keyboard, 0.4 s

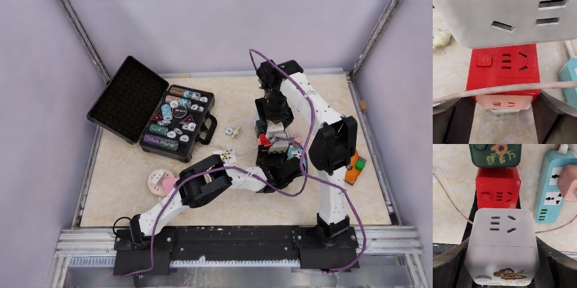R 169 818 520, 0 100 3, 99 0 14, 58. L 161 928 500, -7 23 97, 100 3 7, 60. Camera 982, -3 87 49, 100 4 0

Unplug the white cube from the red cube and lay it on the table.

R> d35 r18 w24 i11 e2 j1 x41 L> d5 r25 w5 i3 q2 l3 z28
